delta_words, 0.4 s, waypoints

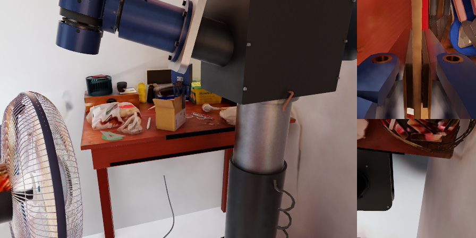R 463 146 1168, -2 100 1, 91 1 40, 75. L 16 312 1072, 2 100 5, -92 0 38, 2. Camera 405, 0 33 94, 100 0 0

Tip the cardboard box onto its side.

R tipaway 0 L left 5 up 25 near 18 tipaway 16 cw 8 tipright 8 close 2
